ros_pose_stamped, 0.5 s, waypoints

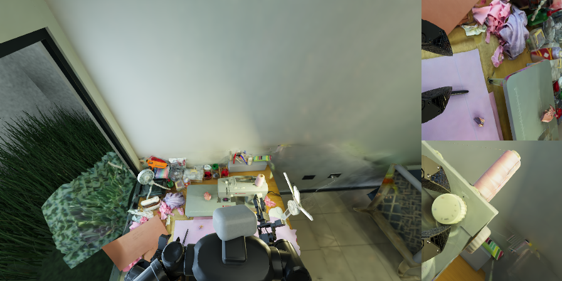R 409 -233 230, 100 4 0, 3 -70 -71, 53. L 167 349 101, 70 -16 -69, -22 -97 -1, 50. Camera -86 61 1338, 68 4 -73, 4 -100 -2
right_pose: {position: {x: 0.4095, y: -0.2334, z: 0.2302}, orientation: {x: -0.657, y: 0.257, z: -0.649, w: 0.285}}
right_gripper: {position: 0.0527}
left_pose: {position: {x: 0.1674, y: 0.3489, z: 0.1013}, orientation: {x: 0.914, y: -0.105, z: 0.389, w: 0.040}}
left_gripper: {position: 0.0496}

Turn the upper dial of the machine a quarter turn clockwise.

right_pose: {position: {x: 0.4096, y: -0.2356, z: 0.2294}, orientation: {x: -0.657, y: 0.260, z: -0.649, w: 0.282}}
right_gripper: {position: 0.0687}
left_pose: {position: {x: 0.1674, y: 0.3489, z: 0.1013}, orientation: {x: 0.915, y: -0.105, z: 0.388, w: 0.040}}
left_gripper: {position: 0.0504}
